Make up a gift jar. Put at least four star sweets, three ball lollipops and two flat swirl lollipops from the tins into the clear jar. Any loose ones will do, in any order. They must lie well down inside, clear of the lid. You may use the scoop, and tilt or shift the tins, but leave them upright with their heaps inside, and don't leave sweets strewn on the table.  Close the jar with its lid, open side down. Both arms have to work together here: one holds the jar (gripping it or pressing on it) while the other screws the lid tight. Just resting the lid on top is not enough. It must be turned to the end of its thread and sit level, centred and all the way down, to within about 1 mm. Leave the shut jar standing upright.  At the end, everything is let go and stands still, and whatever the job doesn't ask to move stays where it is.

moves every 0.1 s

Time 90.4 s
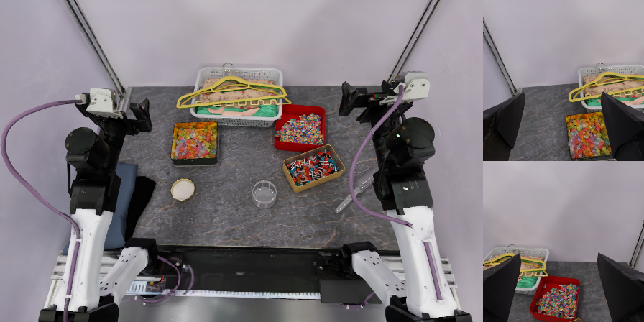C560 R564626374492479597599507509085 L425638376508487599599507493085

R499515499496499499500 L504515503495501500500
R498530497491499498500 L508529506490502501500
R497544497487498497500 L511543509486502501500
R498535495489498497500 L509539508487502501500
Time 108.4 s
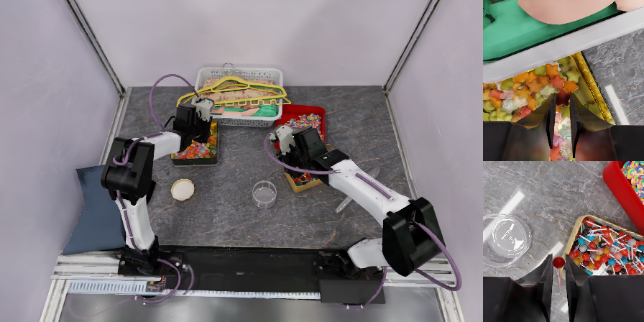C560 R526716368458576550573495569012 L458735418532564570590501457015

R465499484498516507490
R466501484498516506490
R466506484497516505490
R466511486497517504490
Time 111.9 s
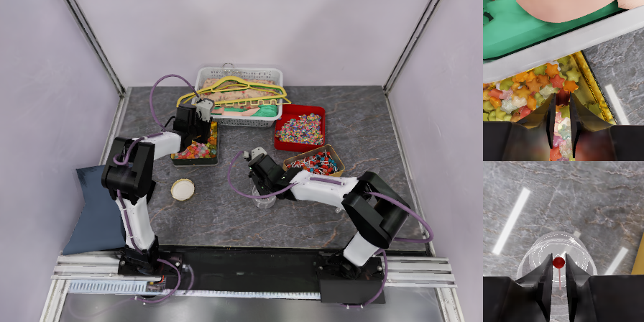C560 R507737359470581550586500551018 L458735418532564570590501457015

L500464499506500498490
R500482499502499503492 L509455488507502499490
R501463499505499507490 L518451478507505499490
R508456503507501508493 L527463467503508500490
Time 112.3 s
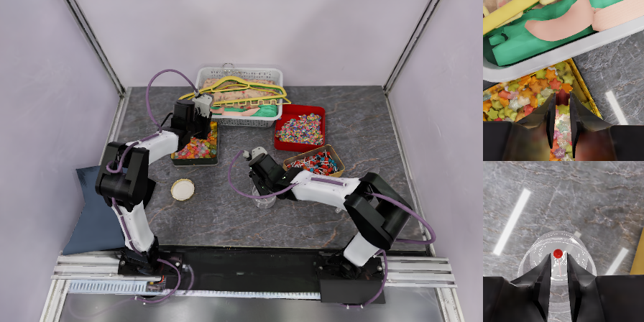C560 R507733359469580551586501551015 L461724416535559573589503455015

R514452507509502509500 L532479459499509502490
R522460511507503507500 L531496457496509503490
R533479516504505503500 L528506456494508505490
R539491519503505500500 L526507456494508505490
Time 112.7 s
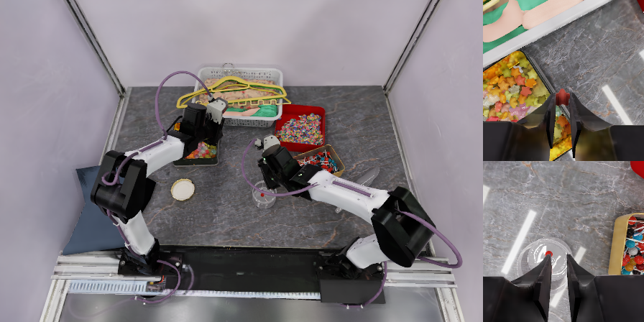C560 R513722364466572560589504545015 L473721405543560567583503445015

R542497521502504499500 L525501457495508505490
R529496514 L515497469497505503490
R526491516504500500500 L515497469497504503490
R525489518505500501500 L516499468497504503490
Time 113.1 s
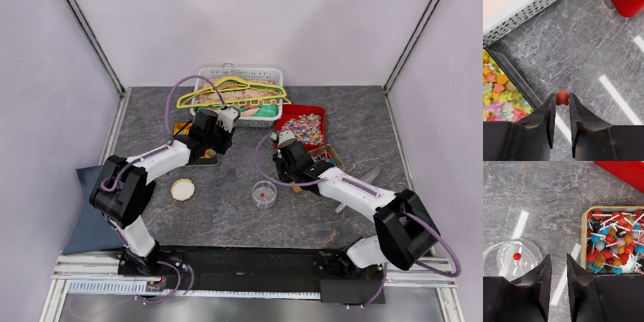C560 R525724369472574562592502539015 L481721397546563562578503438014

R533489524506502501500 L522501461496506504490
R526489520506502501500 L517500467497505503490
R524489520506501501500 L516499468497505503490
R524488521507500501500 L515499468496504503490
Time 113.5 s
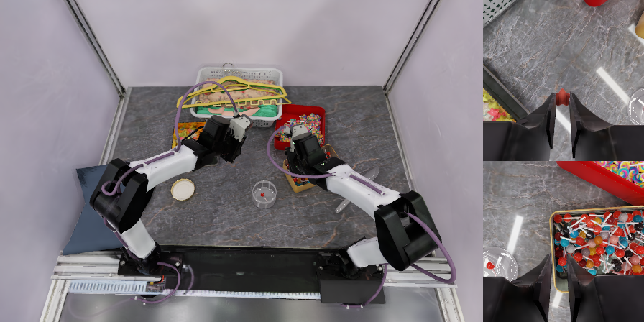C560 R535724375477573565595501532015 L489721388550566556573503431014

R531488526507502501500 L519500464496505504490
R526489521507501501500 L516498470497504503490
R524490521506500501500 L517496470497504502490
R524491522506500501500 L517493472498504502490
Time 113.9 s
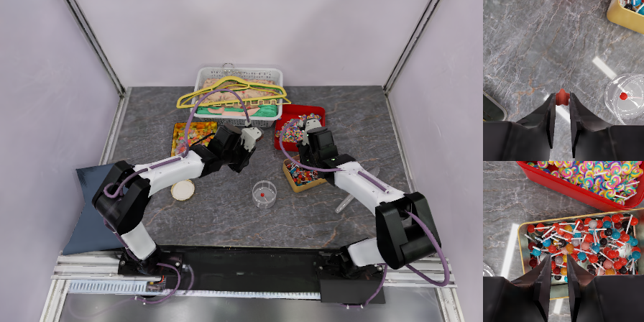C560 R544723381481571568597500526015 L496723378552571549567502426014

R532492527506502501500 L522491468498505502490
R524493523506501500500 L519488475499504501490
R522492524506500500500 L521487475499504501490
R522489526507500500500 L520488476498503501490
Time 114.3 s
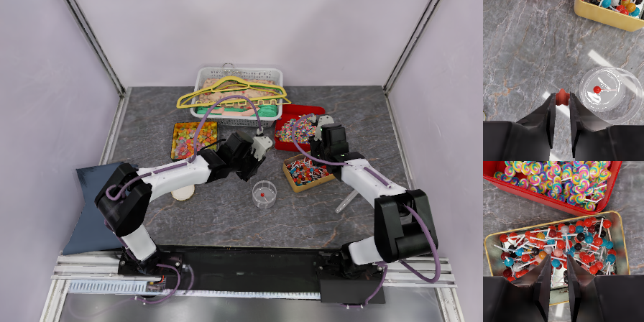C560 R554724386486570570598499520015 L503722369554573543561502421014

R531488532507502500500 L524490471498505502490
R525486528507501500500 L519494475498504502490
R519492529505500500500 L518506476497504504490
R513499528503498500500 L515518479495502506490
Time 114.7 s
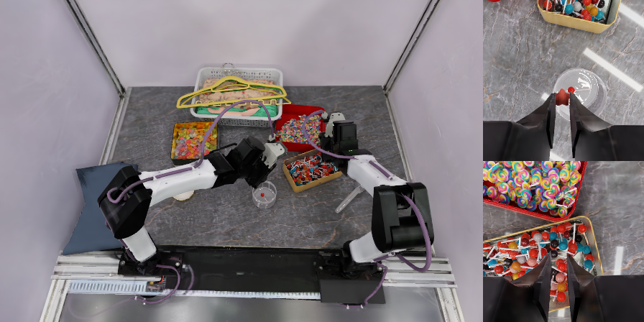C560 R563727390491570570599499514015 L511720361557573538555501416014

R511500526503498500500 L511519483495501506490
R508506521500498500500 L507524488496501506490
R503505517500496500500 L501522495497499505490
R500504518501496501500 L498521501498498504490
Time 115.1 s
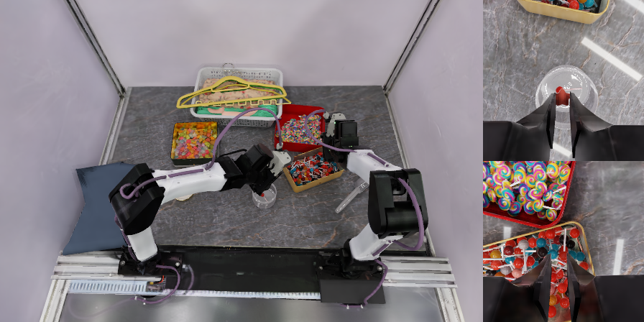C560 R566734393492575566599499512015 L513727358553578533553500415014

R500499516502496501500 L499516502499498503490
R500492515504497501500 L499514502499498502490
R499485515506496501500 L500511503500498502490
R498483515506496501500 L500512503
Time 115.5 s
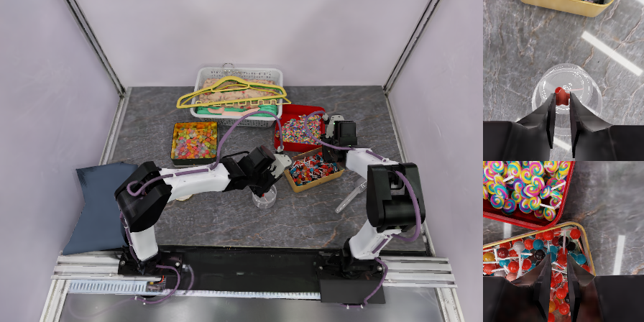C560 R566737393492576564599500513015 L513731357551580531553500415014

R499484515506497500500 L500512503
R499484515506497500500 L500511503500498501490
R499486513505497500500 L500510503
R499491508503498500500 L499512502500498502490
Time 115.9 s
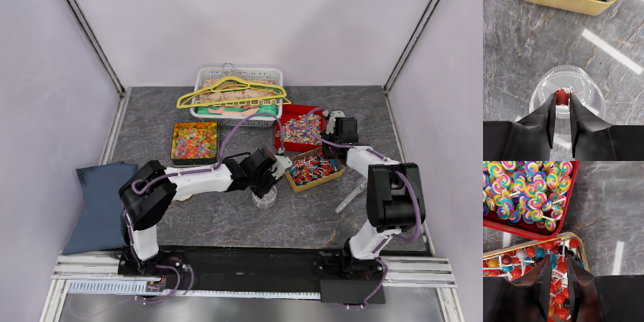C560 R566733396491574567599499515015 L514734358550581530553500415014

R500496503 L498510502
L498507502
L498503502
L499502503
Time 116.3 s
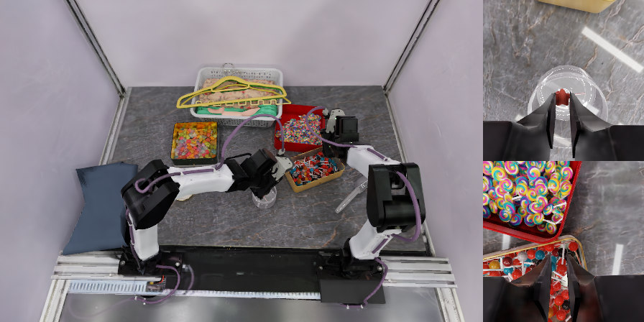C560 R566733397490573567599499516015 L513736358549582530553500415014

L498502502
L498502502
L498502502
L498503501
L498503500
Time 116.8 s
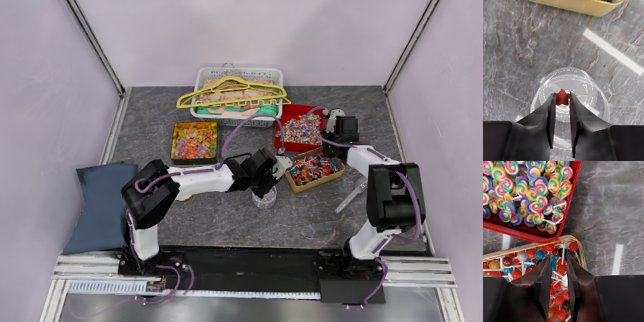C560 R566733397490573567599499516015 L514735358549581532554501416014

L498503499
L498504498
L498504498
L499503498
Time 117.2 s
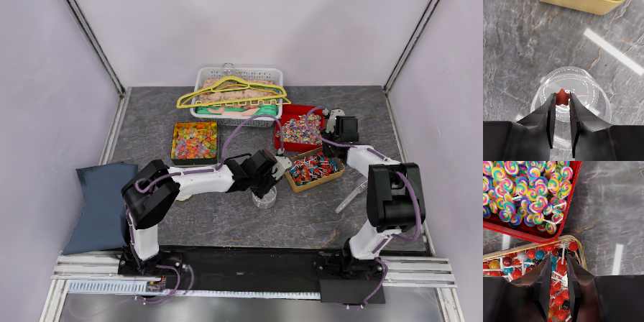C560 R566733397490573567599499516015 L513736358548582532554501416014

L499501499
hold
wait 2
R502505500499501500500 L500499500500500500514
R504509501498501500500 L500499500500500500507
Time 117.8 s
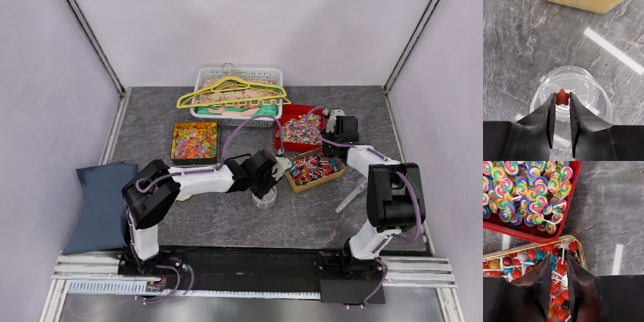C560 R566733397490573567599499516015 L513736358548582532554501416019

R504512501497501500500 L500484499501500497506
R503515501496501500500 L499469499503500495500
R500513501496500500500 L499462499504500494500
R499512501497500500500 L490455506505503493500
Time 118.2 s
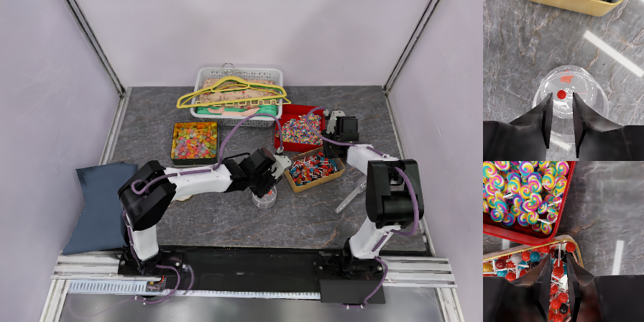C560 R567736397491575566599499515015 L513732358550580533554501416021

R499512500497500500500 L480455512506506493500
R499512499497500500500 L477465513505508496500
R499510499 L468479518504511499500
R499507500 L466488518503514500500
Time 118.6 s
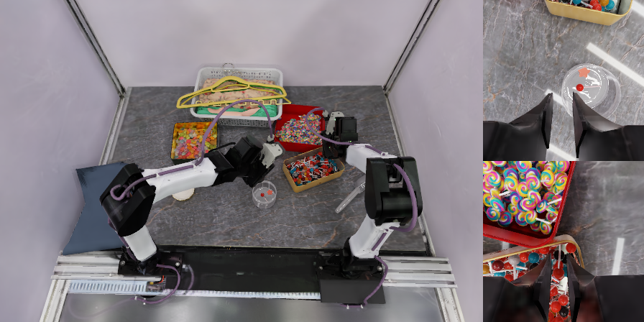C560 R567738397491576564599500515015 L507723365555575536552503415021

R499504500 L463495519503517501500
R499504500 L471495512502515501500
R499504500 L474492512503517500500
R499503500 L474490512504519499500
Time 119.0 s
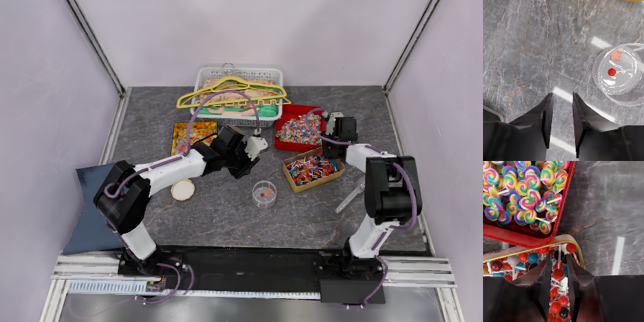C560 R567739397491577563599500515015 L497724372557576532544505410021

L469489516504520499500
L474489513504516499500
L475488512504517499500
L477487512504519498500
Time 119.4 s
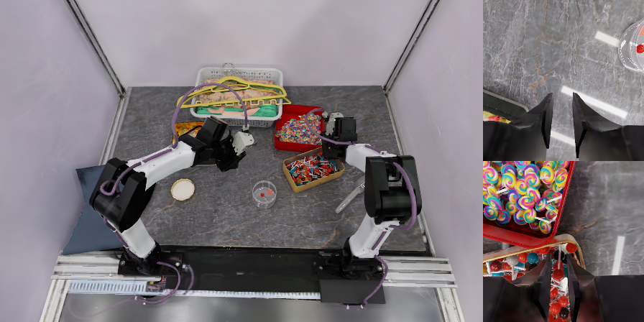C560 R567739397491577563599500515015 L486725378559576527534507406021

L472486518504520498500
L478486517504516498500
L479490517503517498500
L479495513502519499500
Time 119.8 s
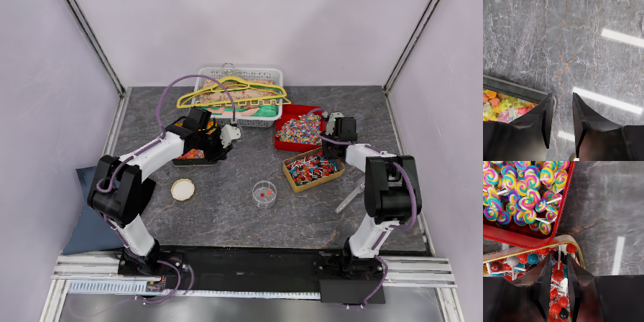C560 R567739397491577563599500515015 L477723385562575524524511404021

L473495516501520499500
L477494513501516499500
L478498512500517498500
L480503511499518498500
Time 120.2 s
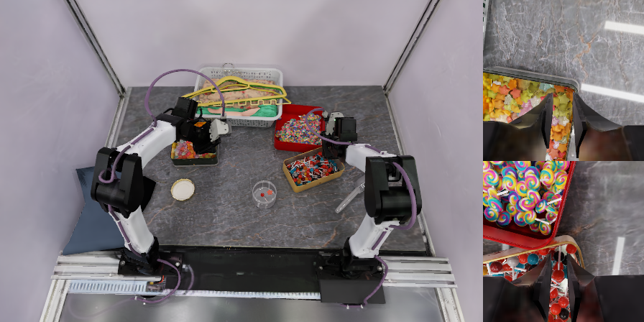C560 R567739397491577563599500514015 L468723393563576519513514402021

L482504511498518498500
L488512507496513498500
L499515498495510497500
L508516493494508496500
